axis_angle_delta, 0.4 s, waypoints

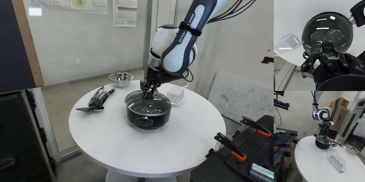R 575 123 161, 27 0 -96, 0 100 0, 44. Camera 36 571 519, 74 -51 -44, -56 -83 3

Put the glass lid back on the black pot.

position: -0.2 -0.1 -0.2; rotation: 0.35 0.94 0.02 0.5; gripper: 8.4
